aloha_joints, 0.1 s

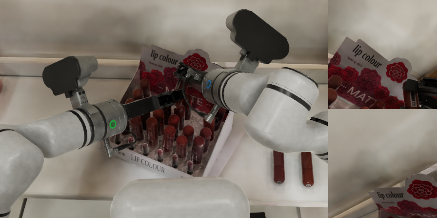R joints 60 102 -102 -112 -153 -94 271, 468 -4 130, 71 33 -62, -12 -81 -57, 21. L joints -22 -116 88 122 134 69 -211, 432 16 122, 66 -65 -39, -31 -70 65, 21. Camera -105 16 722, 64 2 -77, 4 -100 0
[-0.375, -2.030, 1.528, 2.125, 2.342, 1.209, -3.682, 0.35, 1.044, 1.776, -1.784, -1.962, -2.672, -1.636, 4.724, 0.34]

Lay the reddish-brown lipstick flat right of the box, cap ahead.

[-0.375, -2.030, 1.528, 2.125, 2.342, 1.209, -3.682, 0.21, 1.044, 1.776, -1.784, -1.962, -2.671, -1.636, 4.724, 0.20]
